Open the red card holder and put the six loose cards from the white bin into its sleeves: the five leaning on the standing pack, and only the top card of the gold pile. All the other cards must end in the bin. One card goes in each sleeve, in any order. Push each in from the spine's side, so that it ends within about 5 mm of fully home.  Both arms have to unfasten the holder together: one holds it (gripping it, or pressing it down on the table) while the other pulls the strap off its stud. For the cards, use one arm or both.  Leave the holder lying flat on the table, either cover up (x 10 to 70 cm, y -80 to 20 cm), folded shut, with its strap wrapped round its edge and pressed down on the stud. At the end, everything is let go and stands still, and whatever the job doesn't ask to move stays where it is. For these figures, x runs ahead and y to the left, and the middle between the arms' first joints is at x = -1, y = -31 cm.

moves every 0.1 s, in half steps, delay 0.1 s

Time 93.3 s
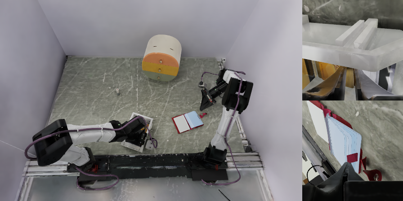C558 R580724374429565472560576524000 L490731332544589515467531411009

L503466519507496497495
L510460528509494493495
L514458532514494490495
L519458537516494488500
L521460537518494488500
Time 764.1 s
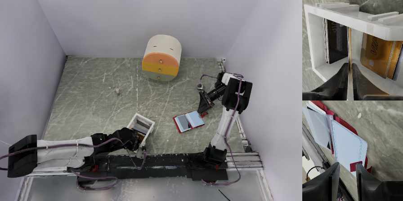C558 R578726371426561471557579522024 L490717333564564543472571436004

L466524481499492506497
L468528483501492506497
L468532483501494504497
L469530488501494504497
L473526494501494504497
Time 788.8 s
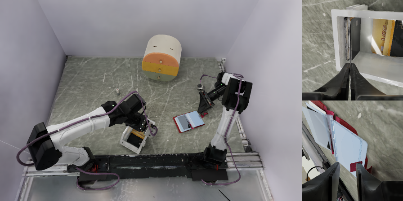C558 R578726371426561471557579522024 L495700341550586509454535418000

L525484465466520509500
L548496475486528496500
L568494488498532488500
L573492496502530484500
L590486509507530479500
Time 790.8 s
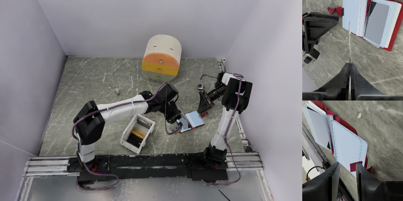C558 R578726371426561471557579522024 L547698354573568494435568467000

L566524501513524466500
L553548498511520463500
L535574493509516467500
L527572494506512471500
L525538495504510474500
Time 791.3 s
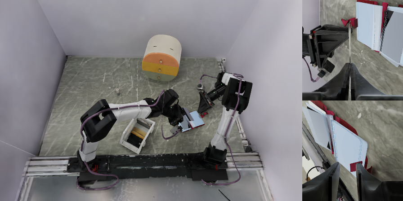C558 R578726371426561471557579522024 L553709355582557493443579478000

L527516498506508475500
L523508497503508476500
L517522492501508480500
L511534492498508486500
L510534489497508490500
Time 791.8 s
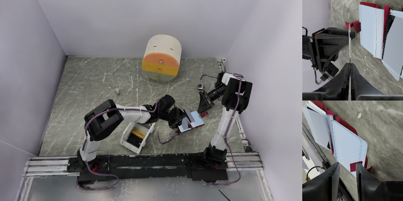C558 R578726371426561471557579522024 L556712356588547496453587484000

L507528491497506490500
L508524489495506489500
L507526491495506491500
L506530489493506493500
L506524489493506495500
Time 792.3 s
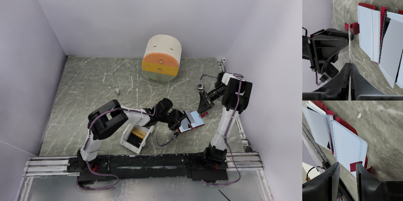C558 R578726371426561471557579522024 L557715356591542497458590487000

L504520488490506497500
L504516488490506499500
L502516488490506501500
L502520486490506503500
L500522488490506503500
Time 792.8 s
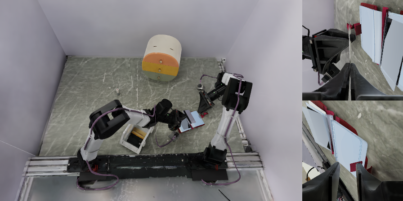C558 R578726371426561471557579522024 L558715356592540497460591488000

L500520488490506503500
L499514492492504501500
L501504496
hold
hold
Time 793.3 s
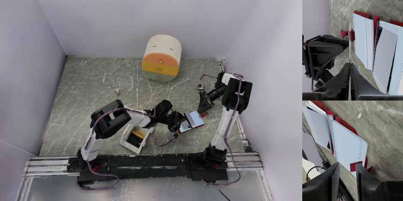C558 R578726371426561471557579522024 L558718354591541492459590485000

L499500504
L499500504
L499500504
L499500504
L499498504
L499498504
L499498504
R496504497 L499510510500498502500
R494506497 L500520514499498506500
R492510497 L500526516499500506500
R494510497 L502516514
R496510499 L507508509501500504500
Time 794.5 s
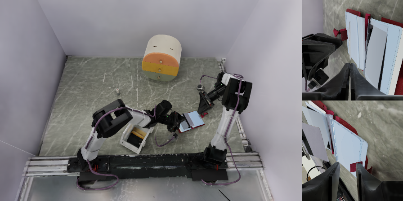C558 R577727371426561471557579522024 L557723355590543492456588483000

R496512501 L509502505501502506500
R493512503 L512506504499502508500
R494512501 L510510503499502508500
R494516501 L506510501499502508500
R494520501 L504506499501502506500
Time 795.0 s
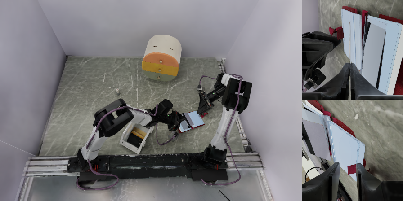C558 R577728371427561471557579523024 L557724356589545492455587481000

R494518501 L504500499
R494514501 L506494501
R494512499 L506494501
R494510499 L506494501
R494510499
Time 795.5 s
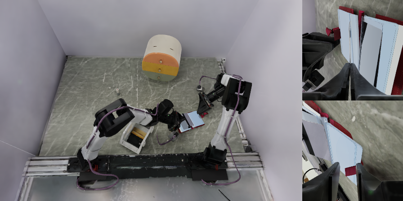C558 R577729371427562472557578523024 L558724356588546492453587482000

R494510499
R494510499
R496508499
R496506499
R496506499
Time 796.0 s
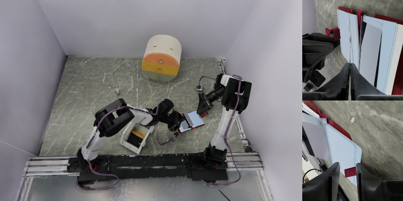C558 R577730371427562472558578523024 L558725356588547491452586482000

R496506499
R498506500
R498506500
R498506500
R498506500
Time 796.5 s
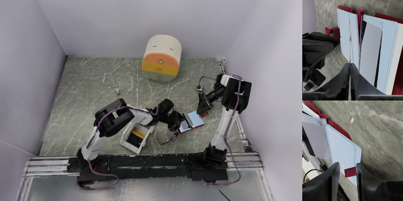C558 R577730371427562472558578522024 L557725357588547492452586482000

R498506500
R498504500
R498506500
R498506500
R498504500
R498504500
R498504500
R498504500
R500504500
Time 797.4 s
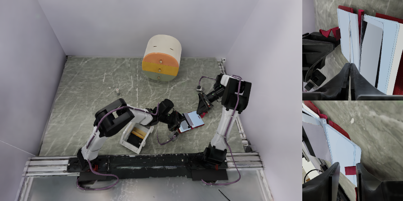C558 R577730371426562472558579522024 L558725357588547492452586482000

R500504500
R500504500
R500504500
hold
hold
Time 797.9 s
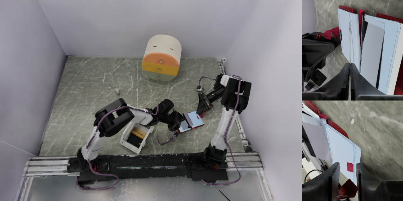C558 R576730371426561472557579521024 L558725357588547492452586482000

hold
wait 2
L500502500
L498508500
L498512500
L498518498
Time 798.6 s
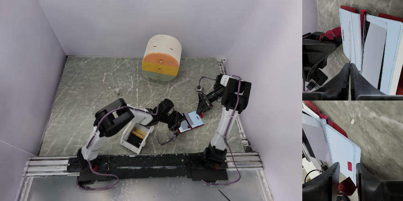C558 R576730371426561472557579521024 L558724357589546492454587483000

L497520495
L495524495
L492526497
L492526497
L493528495495500505500
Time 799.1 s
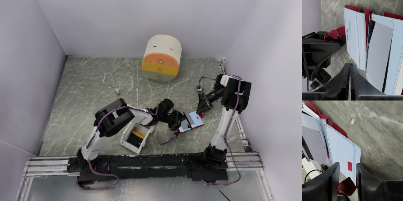C558 R576730371426561472557579521024 L558723357589545493455588484000

L493526493495500505500
L493524493
L493518495
L494512497
L494510497
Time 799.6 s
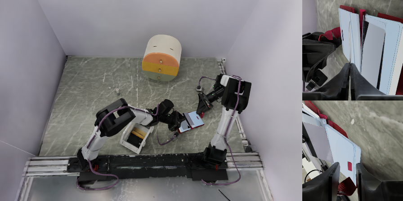C558 R576730371426561472557579521024 L558725357589546492454587483000

L495510495
L495508495
L495508495
L494508497
L496508497
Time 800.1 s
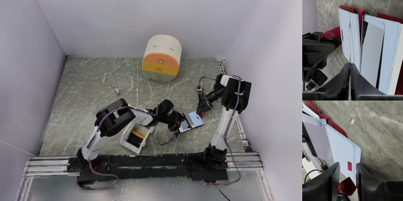C558 R576730371426561472557579521024 L558725357589545492454587483000

L496508497
L497508495
L497508495
L496508497
L496508497
L496508497
L497508495
L496508497
L494506497
L494506497
L492506497
L491506495
L491506495
L491504493
L491504493
L491504495
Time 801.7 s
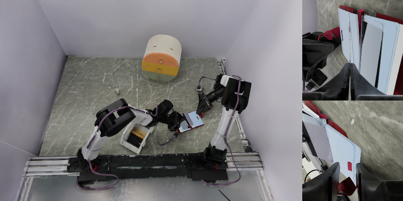C558 R576730371426561472557579521024 L558725357589545493455588483000

L491504495
L491504495
L493504493
L495504495
hold
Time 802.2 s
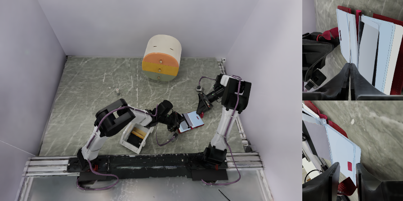C558 R576730371426561472557579521024 L557726356589545492454587483000

hold
hold
hold
hold
hold
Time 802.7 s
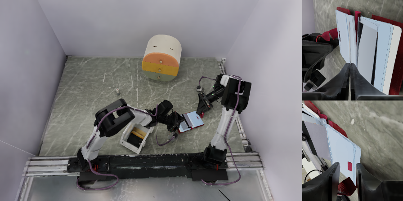C558 R576730371426561472557579521024 L557726356588546491453587483000

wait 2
L504500503
L506500503502500498500
L509502505
L513504506503500496500
L515504508
L519504511
L520504513503500494500
L524504516503500494500
L526504516503500492500
L524504516505498493500
L520504515505498493500
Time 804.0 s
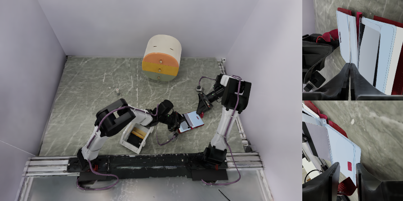C558 R576730371426561472557579521024 L558726356589545491454587482000

L518504515505498495500
L518504515505498495500
L516504514505498495500
L516504514505498495500
L514504514505498495500
L508502511
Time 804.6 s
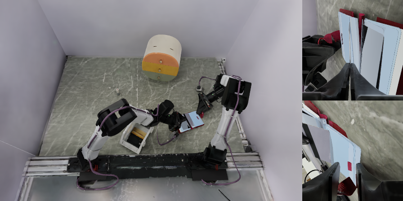C558 R576730371426561472557579521024 L560726357589544491455588483000

L503502508
L499502506
L499502504
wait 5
L505502507502498498500
L512502512503498494500
L516504512503498492500
